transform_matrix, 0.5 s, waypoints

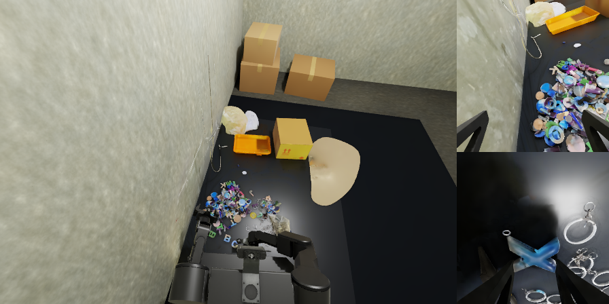R 298 -84 15, 0 -9 -100, 100 0 0, 44. L 434 222 281, 92 0 -40, -13 -95 -29, 99. Camera -53 69 1472, 62 3 -79, 5 -100 0
right matrix: 0.000 1.000 0.000 0.298 0.996 0.001 -0.086 -0.084 -0.086 0.000 -0.996 0.015; gripper: 0.044
left matrix: 0.378 -0.128 0.917 0.434 -0.313 -0.950 -0.003 0.222 0.871 -0.286 -0.399 0.281; gripper: 0.099

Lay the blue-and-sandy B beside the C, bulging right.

right matrix: 0.007 1.000 0.003 0.302 0.996 -0.006 -0.088 -0.087 -0.088 0.003 -0.996 0.027; gripper: 0.059
left matrix: 0.443 -0.292 0.848 0.437 -0.455 -0.888 -0.068 0.203 0.772 -0.356 -0.526 0.267; gripper: 0.059
